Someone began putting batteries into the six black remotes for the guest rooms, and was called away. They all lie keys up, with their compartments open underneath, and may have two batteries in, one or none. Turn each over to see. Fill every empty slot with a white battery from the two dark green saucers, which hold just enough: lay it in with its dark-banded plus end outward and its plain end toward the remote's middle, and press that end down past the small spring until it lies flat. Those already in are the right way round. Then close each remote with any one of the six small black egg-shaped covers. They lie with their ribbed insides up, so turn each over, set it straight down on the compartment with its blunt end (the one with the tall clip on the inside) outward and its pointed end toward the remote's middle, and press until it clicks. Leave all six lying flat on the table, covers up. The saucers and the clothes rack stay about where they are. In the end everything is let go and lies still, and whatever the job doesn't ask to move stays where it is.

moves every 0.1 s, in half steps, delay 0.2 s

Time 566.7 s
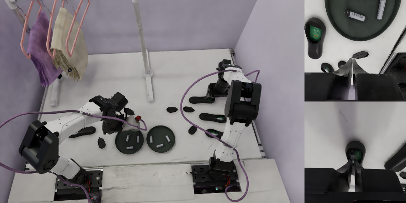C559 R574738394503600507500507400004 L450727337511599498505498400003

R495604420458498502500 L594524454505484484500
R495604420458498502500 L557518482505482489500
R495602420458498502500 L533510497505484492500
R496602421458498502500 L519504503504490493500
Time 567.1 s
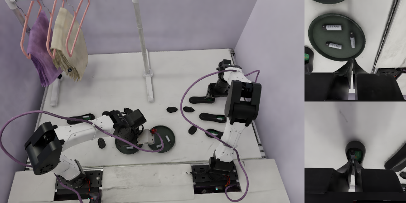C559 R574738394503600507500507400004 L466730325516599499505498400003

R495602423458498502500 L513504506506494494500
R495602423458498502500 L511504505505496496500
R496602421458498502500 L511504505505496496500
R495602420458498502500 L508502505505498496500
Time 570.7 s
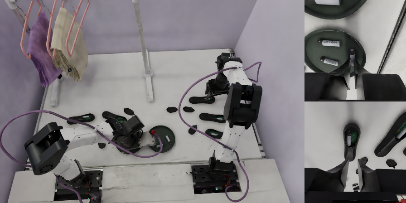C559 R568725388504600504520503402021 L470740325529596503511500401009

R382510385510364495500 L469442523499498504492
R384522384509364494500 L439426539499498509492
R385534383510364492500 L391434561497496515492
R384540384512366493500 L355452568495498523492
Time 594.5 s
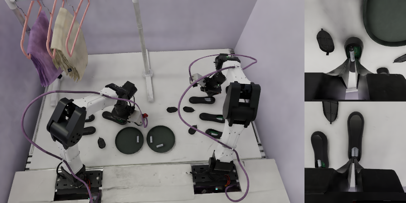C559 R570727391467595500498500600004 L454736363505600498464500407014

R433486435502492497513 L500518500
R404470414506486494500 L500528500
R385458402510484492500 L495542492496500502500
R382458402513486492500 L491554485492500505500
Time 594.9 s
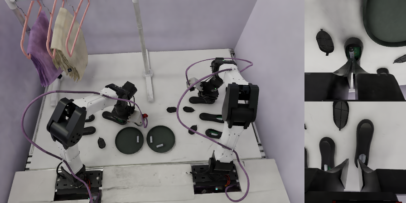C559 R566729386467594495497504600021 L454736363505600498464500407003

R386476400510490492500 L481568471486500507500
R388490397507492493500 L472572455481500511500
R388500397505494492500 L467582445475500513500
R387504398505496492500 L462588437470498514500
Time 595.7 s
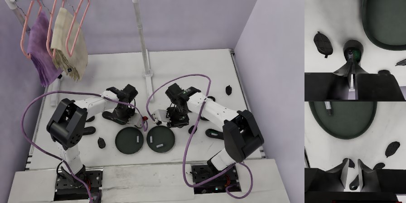C559 R525726346478597490472503596021 L453739363503600502462503408003

R406522427507504497500 L467578440469498511500
R427522448507508497500 L467578440469498511500
R454512482507510500500 L467578440469498511500
R469500504508510503500 L467578440469496511500
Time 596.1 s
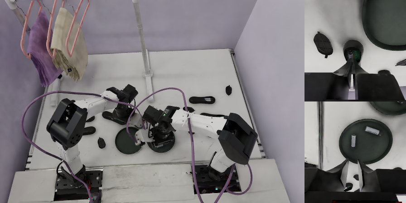C559 R509729328483598490464504593021 L453739363502600503462503408003

R477492514507508507500 L467578440469496511500
R479492515506506506500 L467578440467496510500
R480492513506502506500 L467578440467496510500
R481492514506502506500 L467578440467496510500
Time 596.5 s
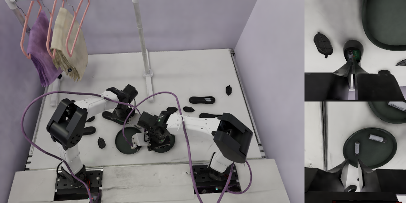C559 R507731326484598491468504595021 L453739363502600503462503408003

R482492512506500506500 L467578440467496510500
R483492511504500505500 L467578440467496510500
R488494507 L467578440467496510500
R495498504 L467578440467496510500
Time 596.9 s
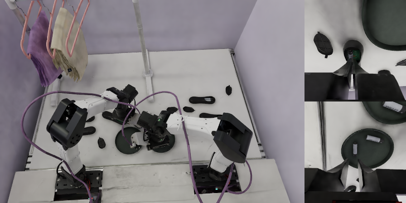C559 R506731327483598493469501595021 L453739363502600503462503408003

L467578440467496510500
L467578440467496510500
L467578440467496510500
L467578440467496510500
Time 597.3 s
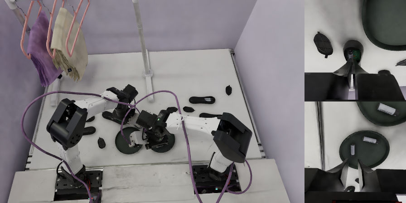C559 R504730328481598494469500595021 L453739363502600503462503408003

L467578440467496510500
L467578440467496510500
L467578440467496510500
L467578440467496510500
L467578440467496510500
L467578440467496510500
L467578440467496510500
L467578440467496510500
L467578440467496510500
L467578440467496510500
L467578440467496510500
R497514501507500490500 L480548458475496505500
R493526503510502480500 L491520477483498501500
R484540499509502482500 L499482490488498497500
R474544500507502490500 L506452502492498495500
R482532502507504497500 L508434503493496493500
R489524502504504501500 L507420504497498493500
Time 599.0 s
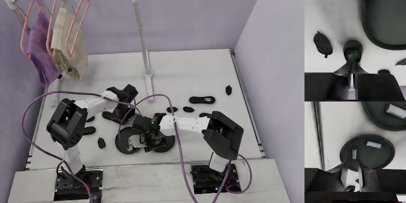C559 R504735327490599494468502595021 L453738363502600502462503408003

R493512503 L501440498496498495500
R497508501 L495456492
R501506498 L496468495
R504506498 L498472499499498494500
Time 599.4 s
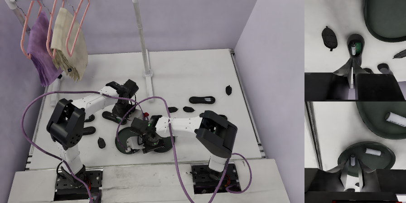C559 R502739327491600496469501595021 L454732364503600500462501408003

R504506498 L502472504502498494500
R504506498 L503472507503498492500
R505504496 L503474507504498493500
R507504497 L501480506503498495500
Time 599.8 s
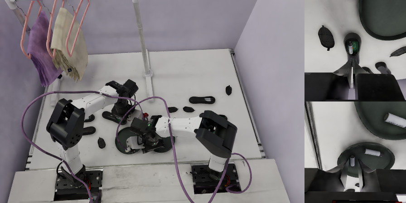C559 R502739327491600496469501595021 L454731363502600498462498407003

R507504497 L502490501
R503502499
L498506499
L498506499
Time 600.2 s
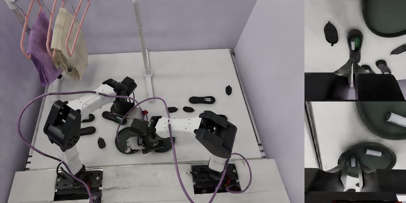C559 R502740327492600497470501595021 L454727364505600500463502407003

L500506500
L500506500
L500506500
L500506500
L500506500
L500506500
L500506500
L498506499
L498504499
L498506499
L497504498
L497504498
L498504496
R500500500500500500478 L498504499499500502518
R500500500500500500478 L498504499499500502518
R500500500500500500487 L498504499499500502513
R500500500500500500492
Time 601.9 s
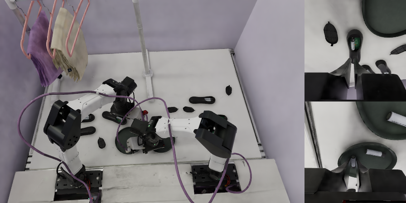C559 R503740327492600497470501595011 L454727364505600499463501407014

R500500500500500500492
R500500500500500500492
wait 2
R500484500
R500470500
R526448512497504501492
R549426527496508502492
R595418552493516507492 L508498491502480501500
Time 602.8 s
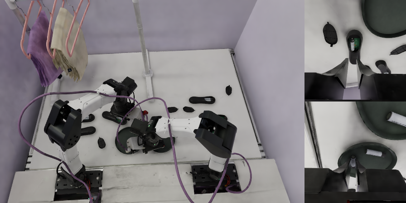C559 R503740327492600496470501595009 L454728363505600499463501407021

R634422573491520511492 L518496480502462501500
R664442578491522511492 L537492462504418501500
R680466564486516507492 L555488445507384500500
R678484556485512509492 L567490434511354498500
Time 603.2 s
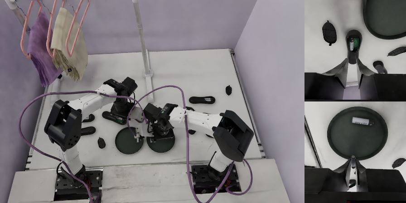C559 R516729337487599498483500598009 L454728362504600500472501404021

R670490553486508515492 L571490431513334494500
R665498555492508519491 L574496434517322489500
R659502553497506522491 L576502435520314484500
R650510559503506525491 L579512430522310481500
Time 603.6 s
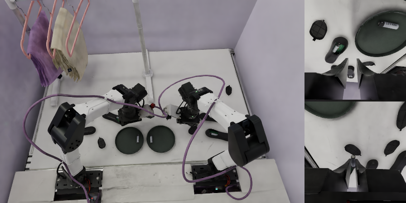C559 R546726351483598497502503600009 L462727351500600504530503405021

R646514569507506526491 L579518422522306476500
R616506568514502523491 L573512435524328475500
R587500561516498520491 L569502452527350472500
R539492542515492514491 L558492480525390476500
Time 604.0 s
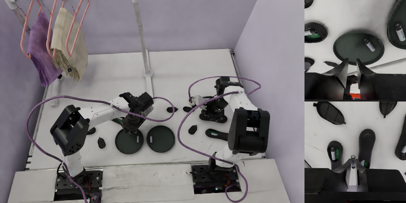C559 R573730359474597499516506599009 L469732339496600508585508448021

R511486531512490510492 L544486502520430480500
R498486518511492509492 L530482520517460485500
R496484514509496508492 L520482518515478488500
R497484512507498507491 L515482514513488492500
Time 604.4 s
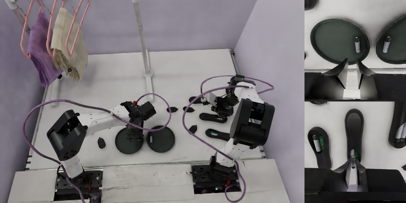C559 R582731364470595502515503599009 L475733333496599513600505495021

R500484512507498504491 L511482512510492492500
R501486510507500504491 L510482511509496494500
R499488504 L507488507506498494500
R498492499 L505494503
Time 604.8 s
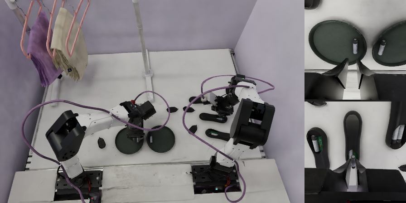C559 R581730366468595504514501599009 L477732334497599516600502503021

R498494499
R499494497
R499494497
R499496497
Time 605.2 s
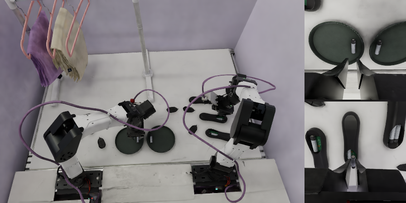C559 R581730366467594505514500599009 L478731335499598519600500504021

hold
hold
hold
hold
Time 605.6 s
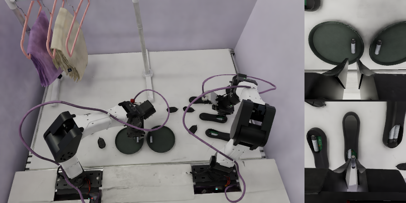C559 R581729366467594505514499599009 L478731335499598519600500504021

R502512508501502498491 L506512516516502498500
R504520517507502497491 L516522534529502495500
R502530511504504498491 L513536528528502497500
R498538503 L511538519521502497500
R495542490494504501491 L503534509511500498500
R491542480489502502491 L496532502504498501500
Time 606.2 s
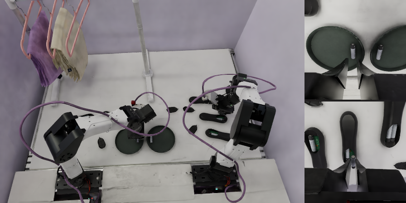C559 R582729368468594508514497599009 L478736336499596526600500502021

R494532484492502502491 L498522503
R493530486492502502491 L499514504
R493530486492502502491 L501508506
R494528487492502502491 L501508506
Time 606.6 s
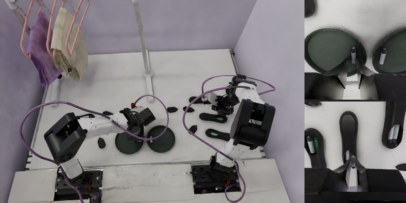C559 R581731367467594507514497599009 L477739336500596528600500501021

R494528487492502502491 L499508504
R494528487492502502491 L498508503
R494526487493502500491 L499508502
R497516493 L499508502
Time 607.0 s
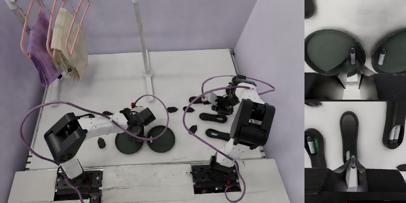C559 R581732366467594506514498599009 L477739336500596529600499501021

R500506500 L497508501
L498506499
hold
hold
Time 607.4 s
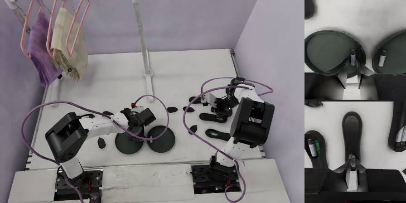C559 R581735365467594505516501599009 L477740337499596529600500502021

hold
R499500497500500500514 L500500500499500502478
R501500498500500500505 L500500500499500502478
L500500500500500500487
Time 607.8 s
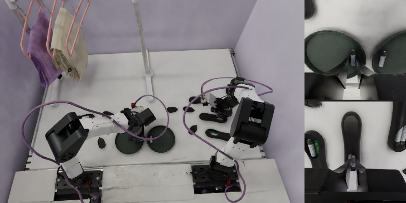C559 R581735365467594505516500599009 L477740337499596529600500502017

L500500500500500500491
L500500500500500500491
L500500500500500500491
hold
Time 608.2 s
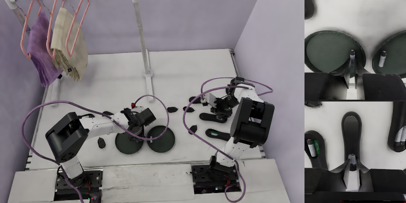C559 R581735365467594505516501599014 L477740337499596529600500502009

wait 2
L500486500
L500472500
L492450509496520507491
L485430519492540512491
L470428543487582520491
L451440554480618527491
L431462555473648535491
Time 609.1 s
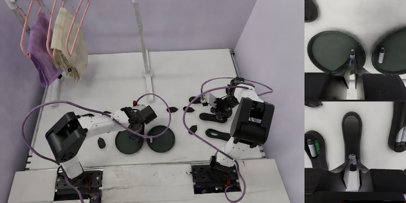C559 R581735365467594505516501599014 L477735338498596529600504493009

L424478551469668537491
L423488548468680531491
L425488554469688523491
L428492560470694514491
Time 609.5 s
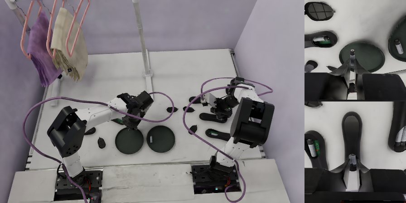C559 R581735365467594505516501599014 L468730348498598521579514440009

L426498566470698506491
L439500561473678501491
L450504551476658496491
L469504533480620494491
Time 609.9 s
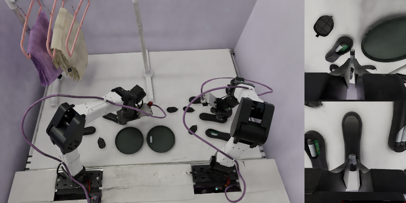C559 R581735365467594505516501599014 L458730356498599510522510403009

L489504514483582494491
L503502495485550493491
L510502485487530494491
L508500484490518493491
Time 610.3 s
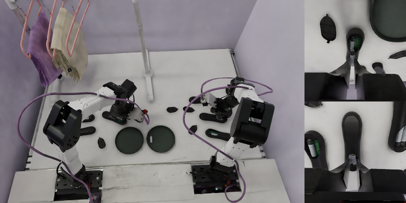C559 R581735365467594505516501599014 L452731364501600504473504404009

L507498485490510493491
L506498483490508493491
L505498484492504495491
L504498491495502497491
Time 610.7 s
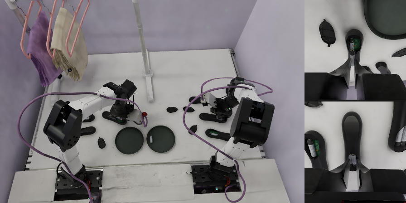C559 R581735365467594505516501599014 L452731364502600502465503406009

L501496496
hold
L499496502
L501496503
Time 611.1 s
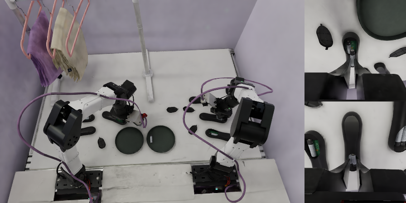C559 R581735365467594505516501599014 L453731362504600498463500407009

L499496504
L499496504
L499496504
L501496503
L501496503
L501496503
L499496504
L499496504
L501496503
L501496503
L501496503
L499496504
R500500500500500500493 L505506510507500497491
R500502500500500500493 L510514518509500494491
R500512500500500500495 L506522513508500495491
R500520500 L499530504503500499491
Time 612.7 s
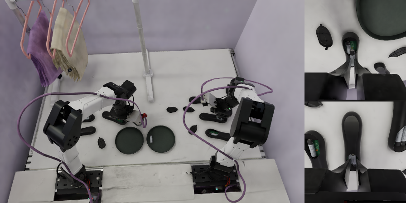C559 R581735365467594505516501599008 L453731362504600499463500407009

R499532497497500501500 L494532491
R498544492 L492528487495500504491
R494556477488500504500 L492524490
R488568459480500506500 L494518494
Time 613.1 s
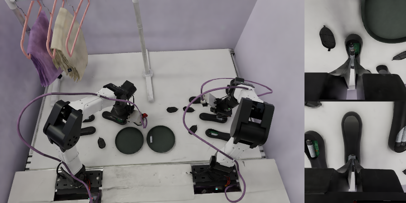C559 R581735365467594505516500599004 L454733363506600501463503407009

R485568450474500507500 L494518494
R482574436468500508500 L495518492
R484574437468500508500 L494518494
R485568442471500508500 L495518492
